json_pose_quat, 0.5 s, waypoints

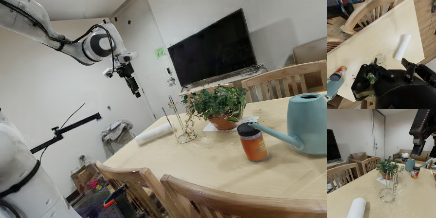R 488 251 353, 5 15 -99, 26 95 16, 84. Camera 163 -541 429, 47 85 -22, 76 -52 -39
{"arm": {"position": [0.488, 0.251, 0.353], "rotation": [0.016, 0.135, 0.987, 0.080], "gripper": 0.084}}

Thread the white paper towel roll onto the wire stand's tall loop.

{"arm": {"position": [0.637, 0.368, 0.218], "rotation": [0.030, 0.244, 0.962, 0.114]}}
